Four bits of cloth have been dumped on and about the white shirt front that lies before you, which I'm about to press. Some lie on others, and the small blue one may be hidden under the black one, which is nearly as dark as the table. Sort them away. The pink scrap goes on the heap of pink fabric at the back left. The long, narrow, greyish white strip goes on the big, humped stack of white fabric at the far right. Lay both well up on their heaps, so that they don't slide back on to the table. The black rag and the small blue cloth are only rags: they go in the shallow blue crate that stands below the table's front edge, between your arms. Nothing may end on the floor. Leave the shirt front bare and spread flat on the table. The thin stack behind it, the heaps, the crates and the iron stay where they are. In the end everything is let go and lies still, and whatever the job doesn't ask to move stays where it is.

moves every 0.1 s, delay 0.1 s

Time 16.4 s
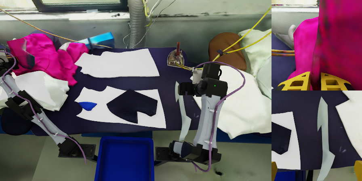C559 R575662350502587549600499497093 L305680418482529594598501519008

L500507499
L500507499
L500507499
L500507499
L500507499
L500507499
L500507499
L500507499
L500507499
L500507499
L500507499
L500507499
L500507499498499498526
L500507499498499498526
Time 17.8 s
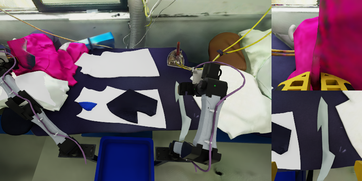C559 R575662350502587549600499497093 L305681418482530594598501519013

L500503500499500498520
L501481501504500502500
L502481502503500502500
L502482501503500502500
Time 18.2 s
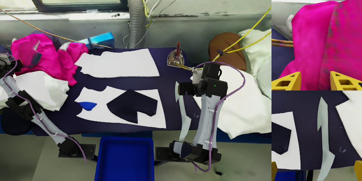C559 R575662350502587549600499497093 L304687418482534592598498520033

L502482501503500502500
L501482501503500502500
L501483501503500502500
L501483500503500502500
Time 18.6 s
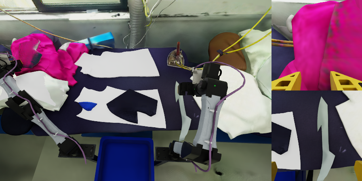C559 R575662350502587549600499497093 L304687418482534592598498520033

L500483500503500502500
L500484500503500502500
L501484501503500503500
L501485501503501503500
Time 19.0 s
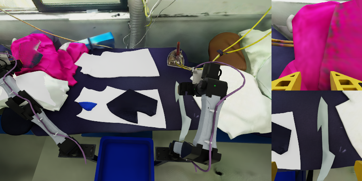C559 R575662350502587549600499497093 L304687418482534592598497520033

L500485500503501503500
L500486500503500503500
L500487501502500503500
L500487501502500503500
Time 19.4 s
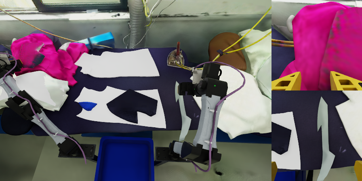C559 R575662350502587549600499497093 L304686418482534592598497520033

L500487500502500503500
L500489500502500502500
L500491500
L500492500
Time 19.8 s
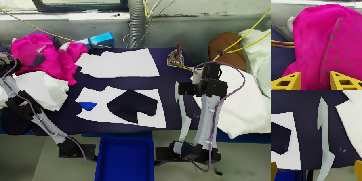C559 R575662350502587549600499497093 L304685418482533592598498520033

L500494500
L500495500
L499497500
hold
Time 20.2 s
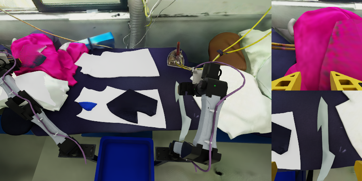C559 R575662350502587549600499497093 L305683417481532593598499520033

hold
hold
hold
L500502501
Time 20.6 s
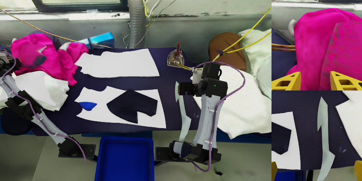C559 R575662350502587549600499497093 L304683418481532593598499520033

L500503501
L500503500
L500503500
L500503500
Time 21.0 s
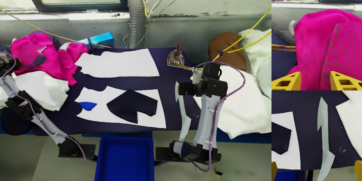C559 R575662350502587549600499497093 L304682418481531593598500520033

L500503500
L500503500
R504511498497497500493 L501493494500500500500
R507521496495493499493 L503483488
R514543492489486498480 L508464475501500501500
R518556491487480498483 L513448464501500502500
R521567490484474497472 L530450452495499500500
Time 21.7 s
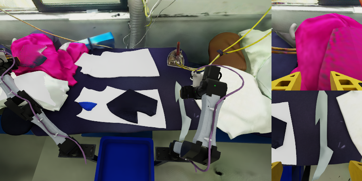C559 R580674346501593538600498504071 L306674414479529593598501521033

R523573492483469497481 L546461447489499497500
R524575493484468498476 L565486449480498492500
R525574492486469498485 L572506452474497490500
R524565493492476498489 L576524454469496487500
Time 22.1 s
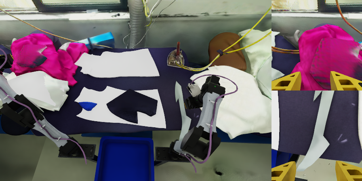C559 R587699341493598516596502528038 L322653397476535591597504524033

R524558493496482497500 L580534455465496485500
R524548495500488497500 L577537453464495484500
R523542496501492497500 L574535450464494485500
R516527499501494497500 L563535453468495486500
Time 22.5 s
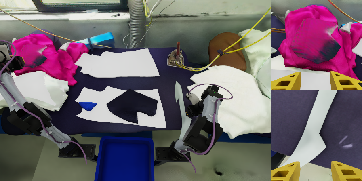C559 R594716338492599512592503539035 L346652386477557579596502527033

R509514500501495498500 L552533458471495488500
R504505501500496498500 L532531469478495490500
R501504498 L517528478484496492500
R500504496 L508523485489497493500
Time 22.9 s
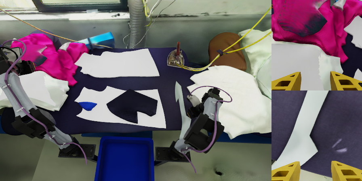C559 R596719339494599515591499542035 L357656378478571567596502529033

R499504495497499501500 L506519489491499494500
R499504495497499501500 L506517491492499495500
R499504495 L506516492493500495500
R499503496 L505514494494500496500
